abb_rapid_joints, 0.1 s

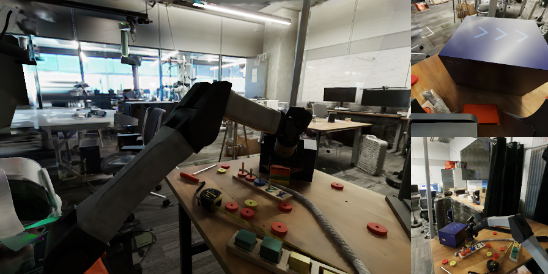R joints -7 142 124 -23 -32 -24, 629 0 53, 70 45 -56, 53 -85 -1, 74. Camera -2 -329 316, 64 74 -22, 76 -65 1
MoveAbsJ [-6.8,141.8,123.9,-23.3,-31.6,-24.2], vmax, fine, tool0;
g_MoveTo 74.0;

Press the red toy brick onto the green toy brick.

MoveAbsJ [-6.9,141.5,123.1,-23.2,-31.9,-24.2], vmax, fine, tool0;
